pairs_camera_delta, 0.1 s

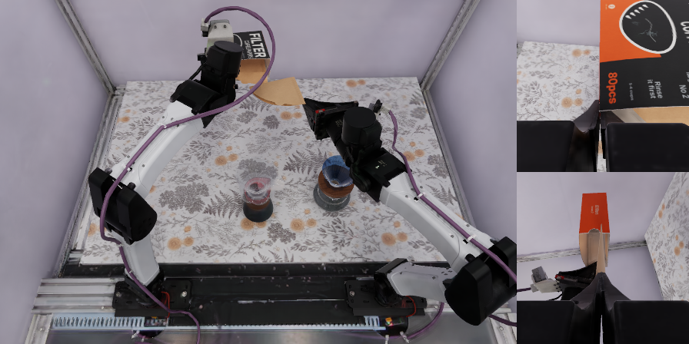R 117 -164 803, -26 -75 62, 3 63 78, 0. L -104 -251 869, -15 -63 76, 99 -10 12, 2. Camera 953, -2 -51 -86

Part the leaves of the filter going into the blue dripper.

R: position x=-3 y=-2 z=+5 rotation rx=-1.0 ry=-1.2 rz=-5.1 | L: position x=+5 y=+2 z=+1 rotation rx=-0.5 ry=+1.2 rz=+1.2 grip=-2
